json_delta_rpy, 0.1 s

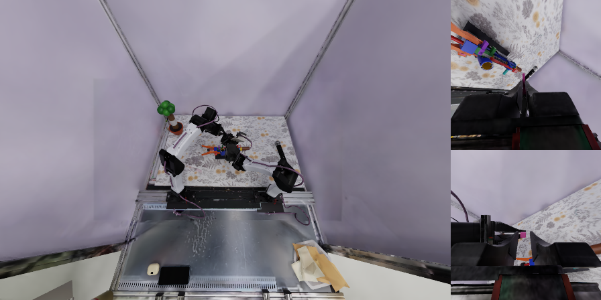R 348 -12 274, 100 -1 5, 2 -81 -59, 30. L 374 18 257, 43 -35 -83, 74 -40 54, 5. Camera -175 -4 972, 50 0 -87, 1 -100 0

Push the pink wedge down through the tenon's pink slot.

{"right": {"position": {"x": 0.3, "y": -0.5, "z": -0.5}, "rotation": {"roll": -0.1, "pitch": 0.2, "yaw": -0.3}, "grip": 0.35}, "left": {"grip": 0.00}}
